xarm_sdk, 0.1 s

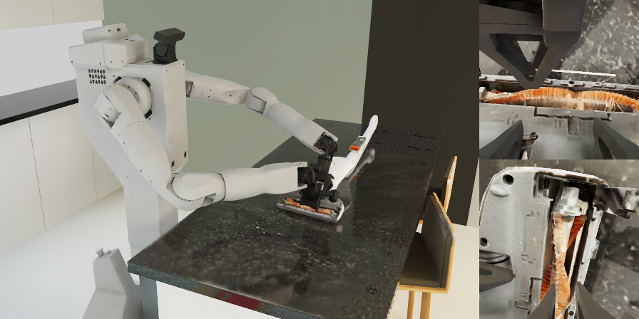R 690 43 59, 17 55 -82, -8 -82 -57, 17. L 675 102 81, -13 -57 -81, -98 20 2, 61. Base. Camera 941 -1693 885, -29 89 -34, 95 31 0
right.set_servo_cartesian([690.5, 42.8, 59.0, -145.4, -5.8, -9.3])
right.set_gripper_position(160)
left.set_servo_cartesian([674.8, 102.2, 81.2, 178.9, -35.4, -100.9])
left.set_gripper_position(574)
base.move(0.0, 0.0, 0.0)

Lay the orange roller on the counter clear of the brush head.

right.set_servo_cartesian([687.8, 47.3, 62.9, -144.1, -5.5, -8.6])
right.set_gripper_position(162)
left.set_servo_cartesian([682.3, 105.7, 82.4, 180.0, -35.1, -100.4])
left.set_gripper_position(587)
